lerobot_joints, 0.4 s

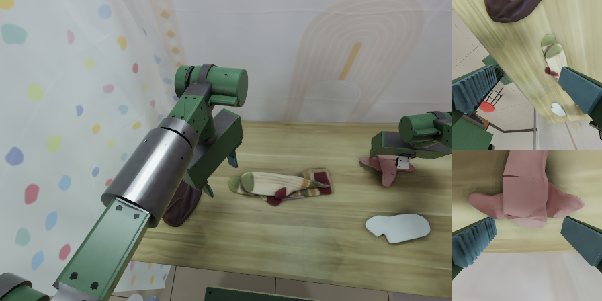R joints 32 103 -88 -77 5 -31 11, 598 -337 51, 23 -1 -97, 4 100 0, 86. L joints 128 -115 -91 -66 155 82 -69, 431 121 231, -16 -6 -99, 85 -51 -10, 86. Camera 221 16 817, 42 15 -89, 11 -99 -12
{"right_j1.pos": 32.3, "right_j2.pos": 103.1, "right_j3.pos": -88.4, "right_j4.pos": -77.4, "right_j5.pos": 4.6, "right_j6.pos": -31.5, "right_j7.pos": 11.2, "right_grip.pos": 100, "left_j1.pos": 127.8, "left_j2.pos": -115.3, "left_j3.pos": -90.7, "left_j4.pos": -66.3, "left_j5.pos": 154.5, "left_j6.pos": 82.1, "left_j7.pos": -69.2, "left_grip.pos": 100}

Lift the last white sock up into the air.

{"right_j1.pos": 33.0, "right_j2.pos": 102.0, "right_j3.pos": -87.9, "right_j4.pos": -71.7, "right_j5.pos": 4.1, "right_j6.pos": -42.1, "right_j7.pos": 11.0, "right_grip.pos": 100, "left_j1.pos": 127.8, "left_j2.pos": -115.3, "left_j3.pos": -90.7, "left_j4.pos": -66.3, "left_j5.pos": 154.5, "left_j6.pos": 82.1, "left_j7.pos": -69.2, "left_grip.pos": 100}
